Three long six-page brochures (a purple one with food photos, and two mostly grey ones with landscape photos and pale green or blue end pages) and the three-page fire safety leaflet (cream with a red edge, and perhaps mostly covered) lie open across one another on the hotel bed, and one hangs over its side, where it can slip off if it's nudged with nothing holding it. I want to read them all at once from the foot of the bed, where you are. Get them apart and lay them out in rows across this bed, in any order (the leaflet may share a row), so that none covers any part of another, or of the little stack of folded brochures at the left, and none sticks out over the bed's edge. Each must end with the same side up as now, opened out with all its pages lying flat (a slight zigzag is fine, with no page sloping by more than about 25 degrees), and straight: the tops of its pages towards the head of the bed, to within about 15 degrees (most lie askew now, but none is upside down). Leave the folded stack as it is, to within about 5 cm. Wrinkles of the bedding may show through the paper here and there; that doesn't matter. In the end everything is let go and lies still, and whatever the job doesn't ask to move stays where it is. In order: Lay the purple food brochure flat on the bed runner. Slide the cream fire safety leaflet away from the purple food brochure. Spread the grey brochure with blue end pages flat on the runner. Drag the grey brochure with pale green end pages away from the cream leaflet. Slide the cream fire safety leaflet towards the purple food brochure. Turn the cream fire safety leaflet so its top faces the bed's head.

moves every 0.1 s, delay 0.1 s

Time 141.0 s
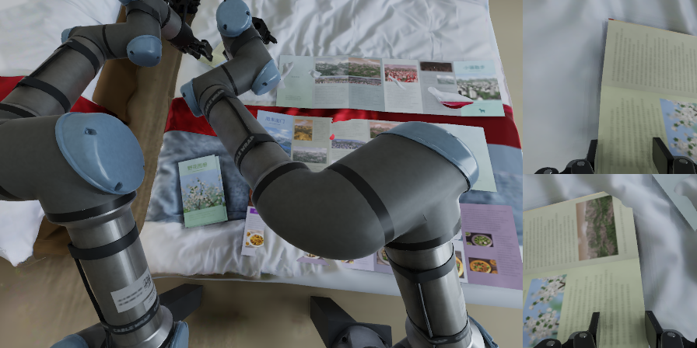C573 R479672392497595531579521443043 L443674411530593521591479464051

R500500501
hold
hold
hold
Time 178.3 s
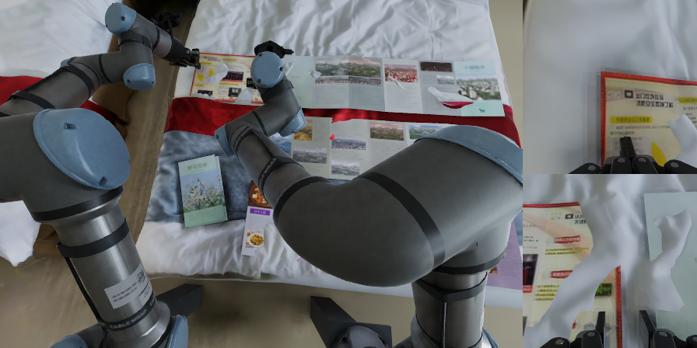C573 R498681385501587549600504492033 L435681410535588531593465492001

hold
hold
hold
hold
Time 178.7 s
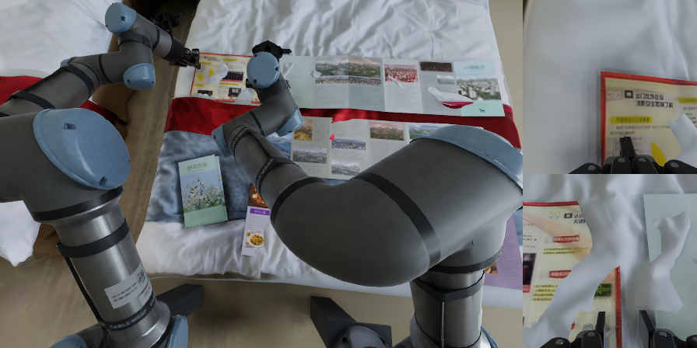C573 R498681385503587550600501492033 L435681410535588531593465492001

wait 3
R501496498 L499495499
R502490498 L499491498
R505477492 L497478493
R509464487 L496466487
R518450475 L491453474501500502514
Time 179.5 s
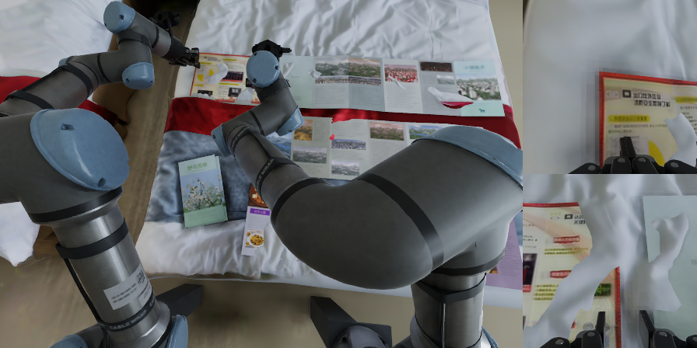C573 R499679384503587549600501492033 L435679410535588531594465492001

R526442465 L488444463502499502506
R536437451500500500508 L483439447502499504513
R544435441499500500509 L479437436503499505513
R549435433499499500513 L477437427503499506512
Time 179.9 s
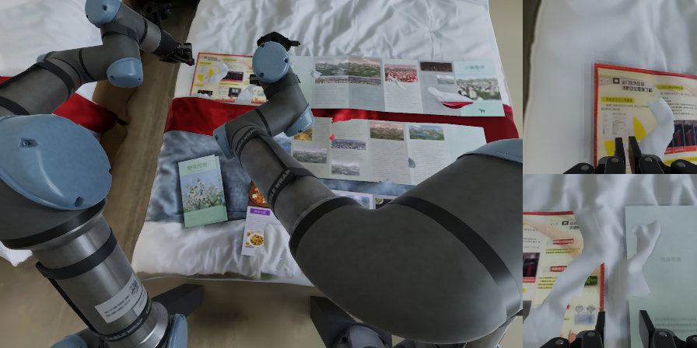C573 R504666377503587549600501492033 L433667401534588532594467492010

R552436429499499500513 L475437421504500506511
R554437426500499499511 L475437418504500506518
R554437425500499499509 L474438417504500507515
R555437425500500499510 L474438416504499507518
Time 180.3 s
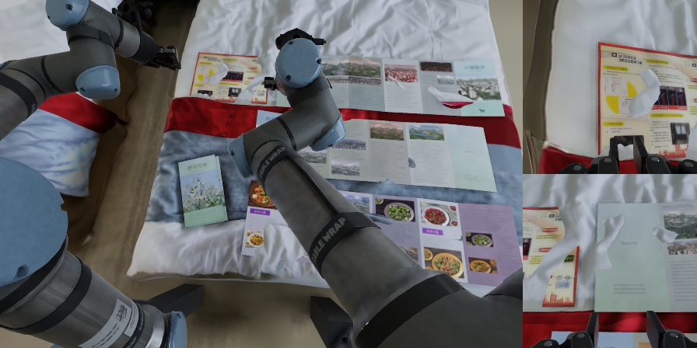C573 R518649358503587549600500493046 L426650381529589535596473491021

R555437425500500499509 L474438416504499507515
R555438425499500500510 L474439415504499507518
R555438424499500500509 L474439415504499507515
R555438424499499500510 L474439415503500506518
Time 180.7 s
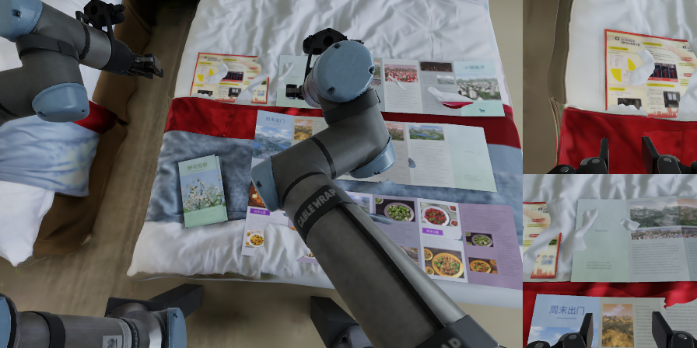C573 R529635343504587548600500493055 L421636363524589538597478491035

R555438424500499499509 L474439415503500506515
R554438424500499499510 L474439416503500506518
R554439424500500499509 L475439416503499507515
R554439424500500499510 L475439416504499507518
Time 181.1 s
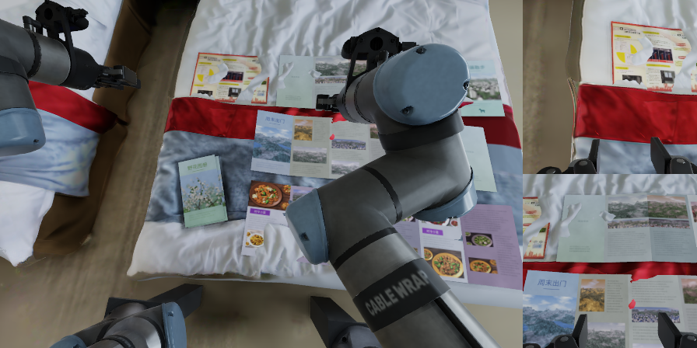C573 R544618323504588548600499494065 L413619340518589541598484491051

R555439424499500500509 L475439416504499507515
R555439424499500500510 L475439415504499507518
R555439424499499500509 L475439415504500507515
R554439423499499500510 L475440415503500507518
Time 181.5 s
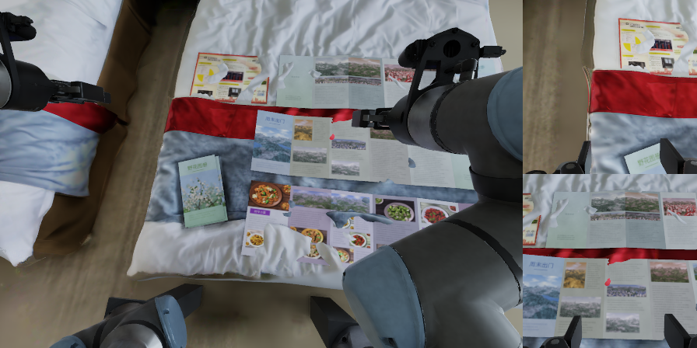C573 R555605307504588548600499494074 L408605323513589544599490491065

R554437424500499499509 L476440416503500506514
R550441428500500499508 L478444422503500506516
R547445433500500499508 L480447428503499505512
R538456446500500500505 L484457443503499504510
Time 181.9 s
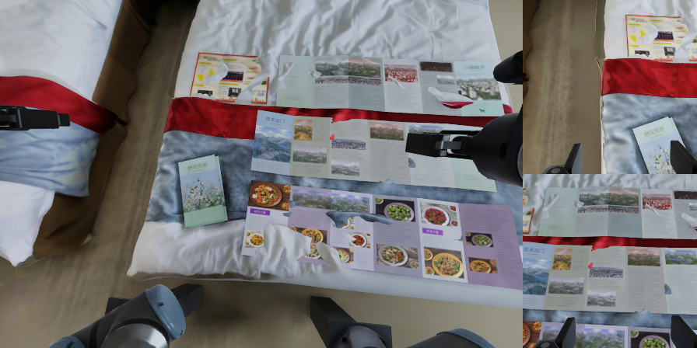C573 R568590289504588547600498494083 L401591303508588546599495491080

R529466458500500500505 L488466456502500503507
R519478472 L493478471
R511486483 L496486483
R506492491 L498492491
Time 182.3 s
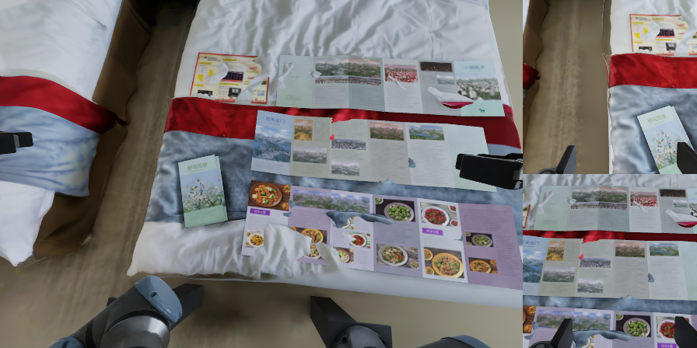C573 R576582278505588547600498494087 L398583291506588548600498491087

R503496495 L499496496
R502498497 L500497498
R501499498 L500498499
hold
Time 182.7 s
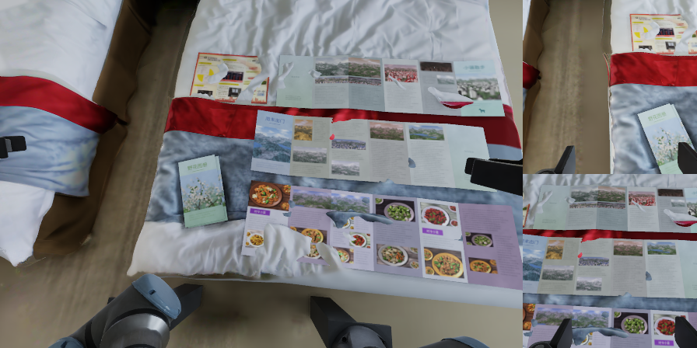C573 R577580277505588547600498494087 L398581289505587548600499491088

hold
hold
hold
hold
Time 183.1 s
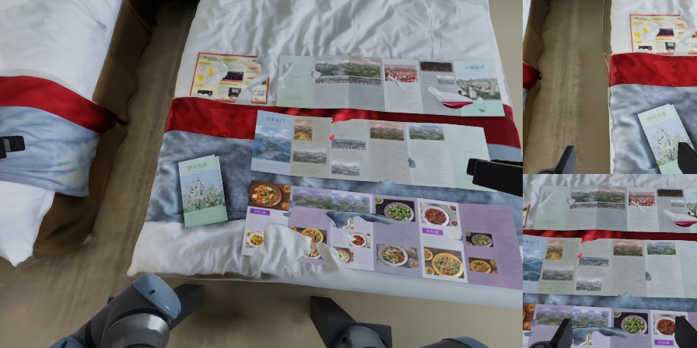C573 R577580276504588547600498494087 L398581289505587548600499491088

hold
hold
hold
hold
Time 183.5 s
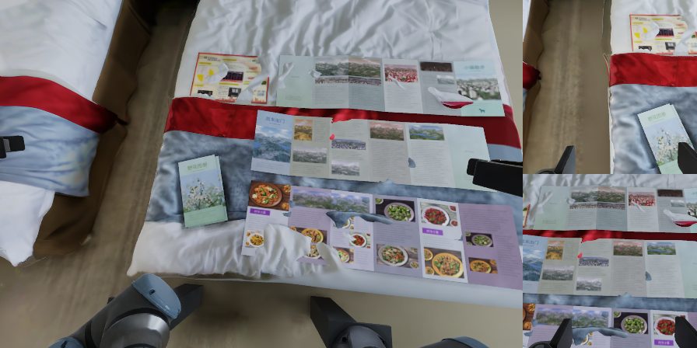C573 R577580276504588547600498494087 L398581289505587548600499491088

hold
hold
hold
hold
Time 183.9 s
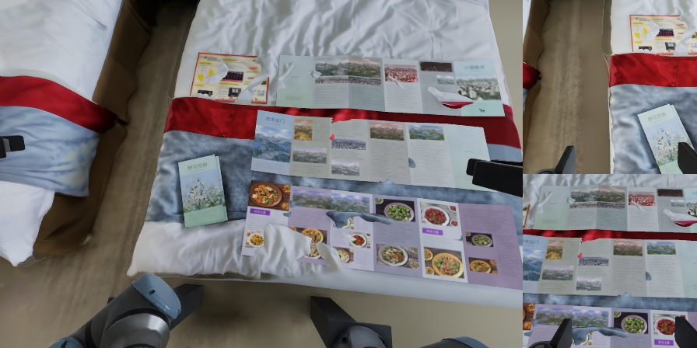C573 R577580276504588547600498494087 L398581289505587548600499491088

hold
hold
hold
hold
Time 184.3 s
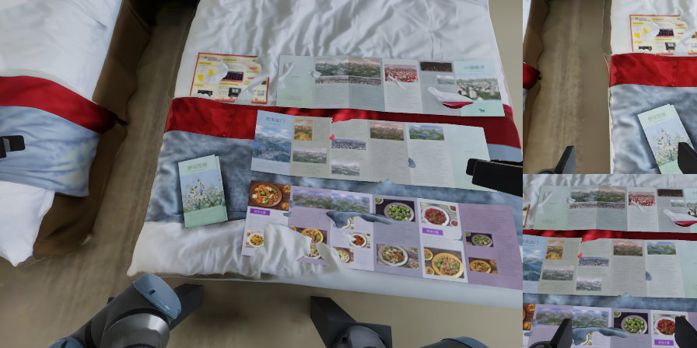C573 R577580276504588547600498494087 L398581289505587548600499491088

done
